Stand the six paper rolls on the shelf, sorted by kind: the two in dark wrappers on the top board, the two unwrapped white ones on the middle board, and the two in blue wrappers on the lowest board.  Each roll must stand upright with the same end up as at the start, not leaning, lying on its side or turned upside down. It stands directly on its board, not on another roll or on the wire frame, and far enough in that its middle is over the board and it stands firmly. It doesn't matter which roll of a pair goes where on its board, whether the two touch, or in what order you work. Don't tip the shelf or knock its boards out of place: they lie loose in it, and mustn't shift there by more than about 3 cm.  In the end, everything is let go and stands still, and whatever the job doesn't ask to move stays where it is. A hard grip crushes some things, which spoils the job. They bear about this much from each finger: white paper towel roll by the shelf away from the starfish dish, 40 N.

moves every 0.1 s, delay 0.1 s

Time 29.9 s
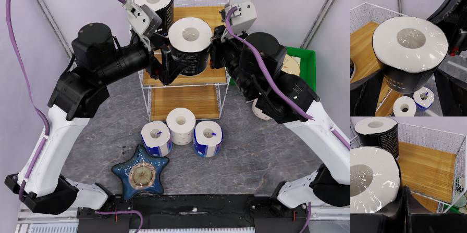C561 R520609369461503592592500539000 L503609357584506554554500416077

R491507501 L504499495
R491507501 L504499495
R491507501 L504499495
R491507501 L504499495
R491507501 L504499495
R491507501 L504499495
R491507501 L504499495
R491507501 L504499495
R491507501 L504499496
R488506501499496499500 L505500496500504499500
R485506502498494499500 L507500496500505499500
R483503506498494499500 L508502500500506499500
R480502510498493499500 L510506504499506499500
R479503518498492499500 L512510511498507500500
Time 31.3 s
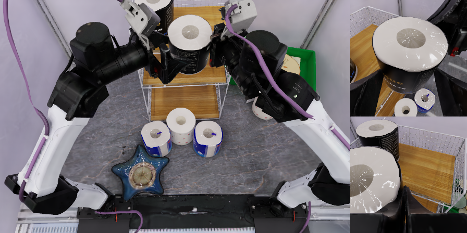C561 R519607370461502592592499539000 L503608358584503554554501416077

R478505524497491499500 L514514518497508501500
R480508532497490499500 L516518526496509502500
R480508536497490499500 L516518530495509502500
R480509533498489500500 L515519527494509502500
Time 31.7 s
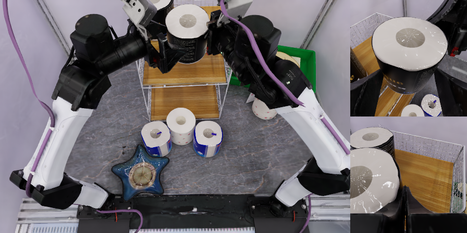C561 R519606379463503593593499537000 L502607366583500556555502417077

R480509529499490501500 L514519523495508502500
R481512519499490502500 L513523514495508502500
R483513513500490502500 L512523508495507502500
R483515506501490503500 L511526502496506501500
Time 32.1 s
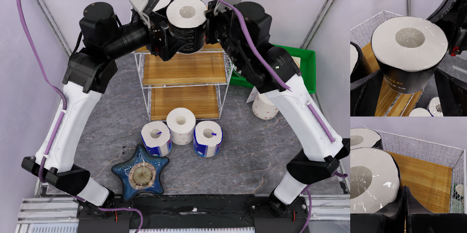C561 R519609389464505593593498536000 L502610376583501555555502417077

R484522503500490503500 L511533499495505501500
R490522498500491502500 L510534498495504501500
R494513494501490503500 L506527496497503501500
R505502491503492504500 L500518499498499501500
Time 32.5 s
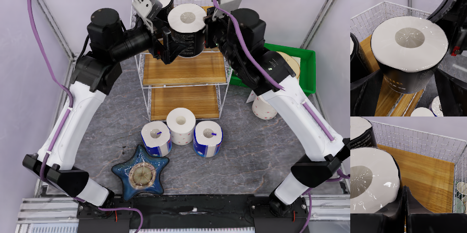C561 R519616391465507593593498536000 L503617379583503555555501416077

R516502492501495502500 L496520505496494502500
R523500491501498501500 L493521512494486502500
R530498489500501501500 L489522518493478502500
R530498484 L487523522492469502500
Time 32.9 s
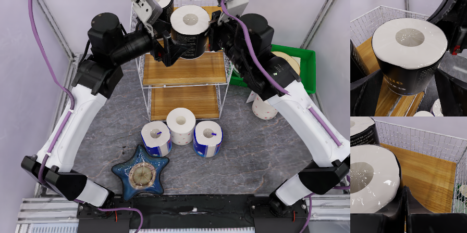C561 R521617389460505592592499540000 L504617378585499553553504415077

R529496479 L484523525491463502500
R526496475 L483524527491458503500
R523496472 L482525529491456503500
R523498470 L484527529491459503500
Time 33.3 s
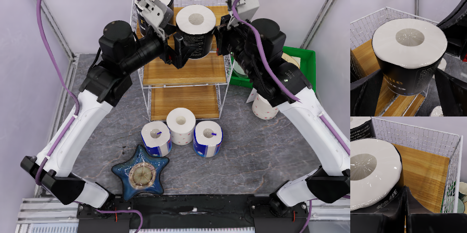C561 R526616385460504592592499540000 L508617377576498565565503424077

R522500469 L485528531491461503500
R525501467499503500500 L488529537492465503500
R531502469499505500500 L491529539492468504500
R538503470499508500500 L489528542492471505500
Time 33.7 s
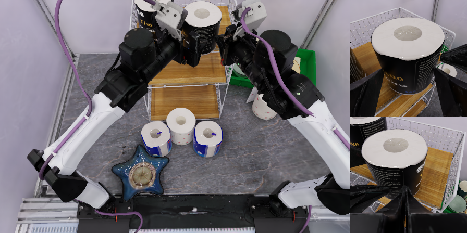C561 R527615375455503589589499545000 L513618381562497579579501438077

R541503470499509500500 L487527543491472505500
R540503473498509499500 L485525540492474505500
R540504478498511499500 L484525536492475505500
R536507487497511499500 L480524523492478505500
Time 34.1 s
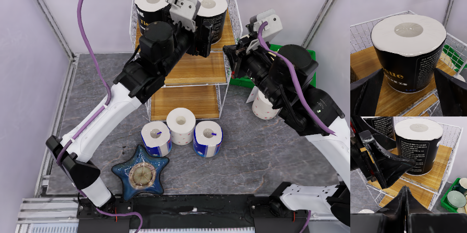C561 R531614365452501588588500548000 L518619390553497585585500447077

R531511492497511498500 L477522514492481505500
R528512499497511498500 L471517497492483505505
R525512502497511498500 L467511485492485505505
R524509503497511498500 L462505473492486505506
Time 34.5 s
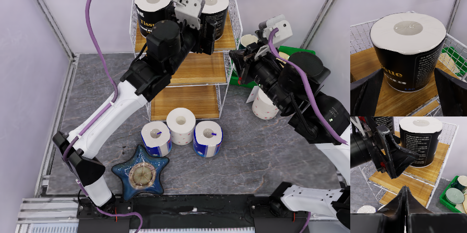C561 R534614361452501588588500548000 L520619391549497587587500451079

R524508503498511499500 L456501465492487505500
R524507503498511499500 L454504472492485506500
R524505504499511499500 L457513483491484507500
R523504503499510500500 L465527498489484509500
